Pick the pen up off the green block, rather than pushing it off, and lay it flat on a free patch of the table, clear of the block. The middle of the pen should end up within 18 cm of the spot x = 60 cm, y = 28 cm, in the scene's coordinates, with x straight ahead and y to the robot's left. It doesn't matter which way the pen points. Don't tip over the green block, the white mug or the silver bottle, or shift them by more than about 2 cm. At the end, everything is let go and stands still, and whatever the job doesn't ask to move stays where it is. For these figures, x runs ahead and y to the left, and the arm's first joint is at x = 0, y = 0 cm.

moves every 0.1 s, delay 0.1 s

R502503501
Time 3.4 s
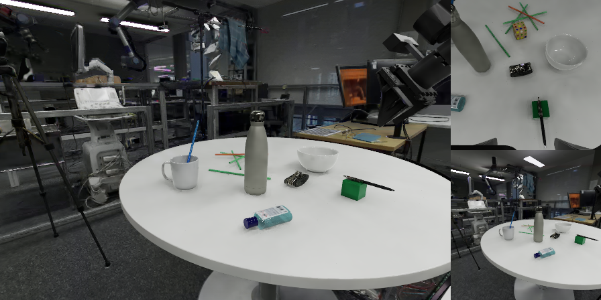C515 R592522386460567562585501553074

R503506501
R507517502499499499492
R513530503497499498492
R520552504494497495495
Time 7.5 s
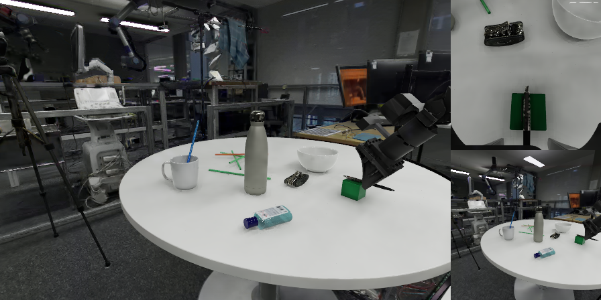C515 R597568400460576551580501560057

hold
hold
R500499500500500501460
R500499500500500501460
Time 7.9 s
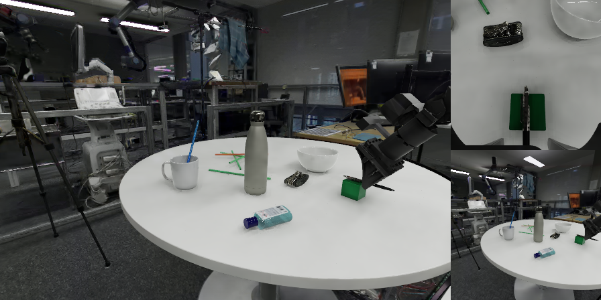C515 R597568400460576552580501560049

R500499500500500500460
R500499500500500500480
R500499500500500500494
R500499500500500500494
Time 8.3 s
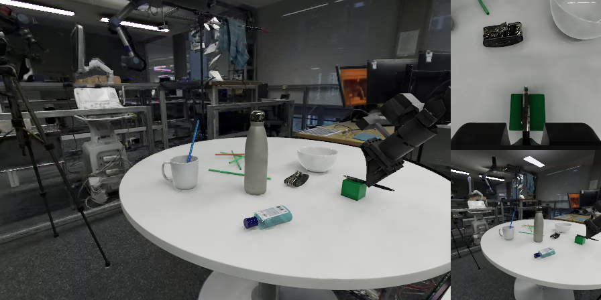C515 R597568400460576552580501560007

R500499500500500500494
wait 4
R499496501502500501494
R499492502503500502494
R496482503506500503494
R493472504509500504494
R477465502509497505494
R463463499507494504494
R444469497504483502494
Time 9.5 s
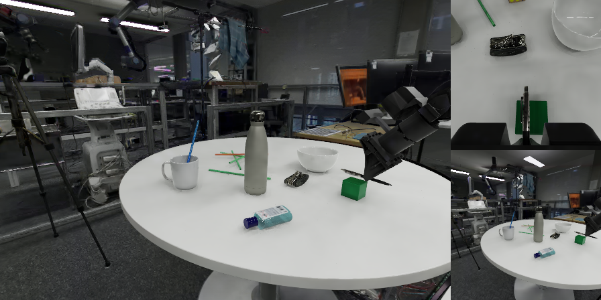C515 R593563400457572554579500562007

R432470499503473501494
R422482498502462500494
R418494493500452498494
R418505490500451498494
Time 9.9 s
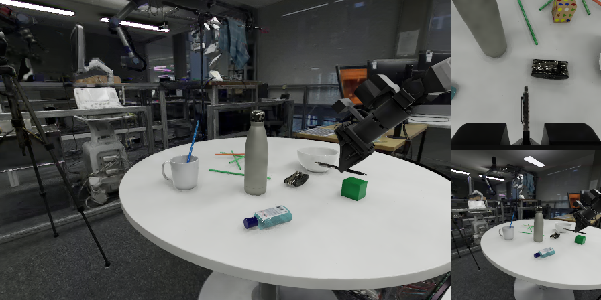C515 R572557398445574540560501580004

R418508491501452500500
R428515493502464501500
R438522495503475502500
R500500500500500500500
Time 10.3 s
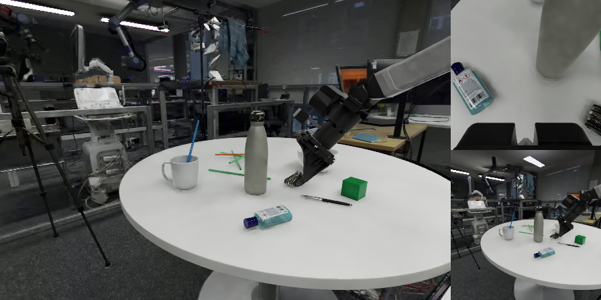C515 R547563395437577511521503598000

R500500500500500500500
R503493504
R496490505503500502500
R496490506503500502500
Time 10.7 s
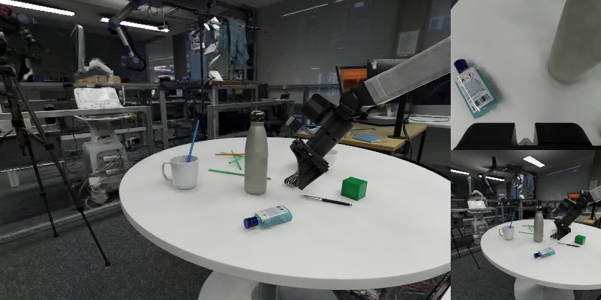C515 R546566393438578508519505598000

R497490506503500502500
R500490506503501502514
R503489507503502501510
R514487509502506500519
R524485510502510498506
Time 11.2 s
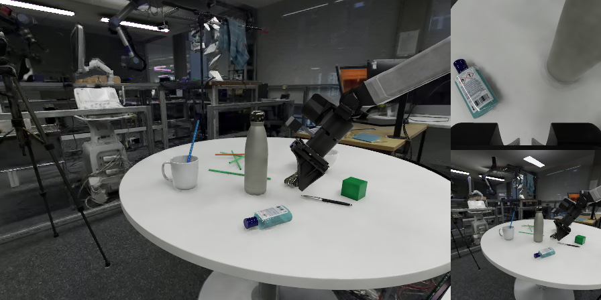C515 R546566393438578508519505598015

R540484512502515497516
R552485513502519495509
R555491513501520494511
R552497512501519494505
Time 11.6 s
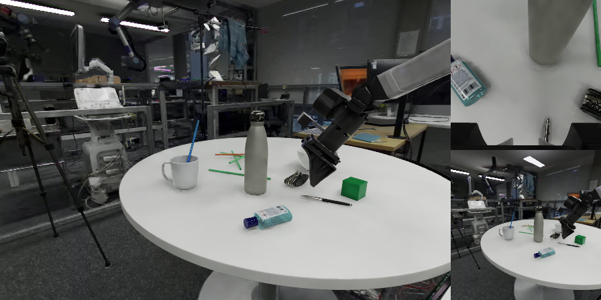C515 R557563396443580517532503595033

R541505508500516495500
R531509505500513496500
R518507503501509497500
R511503502501506498500
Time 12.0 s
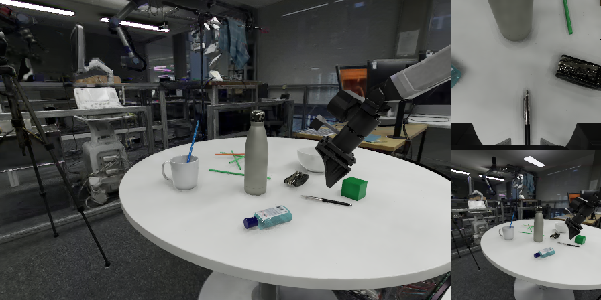C515 R568566399451584524546501589037

R507498502502504500500
R505497502502503500500
R505497500
R505496500
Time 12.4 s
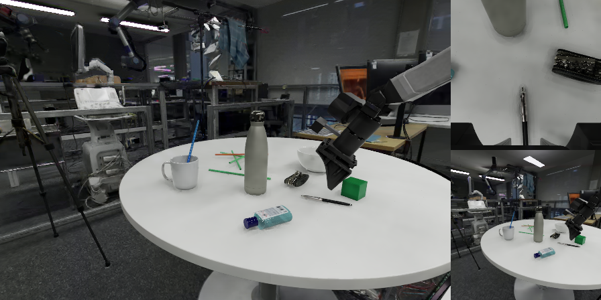C515 R569567399453584526549501587037

R504496500
R504496500
R503496500
R502495501
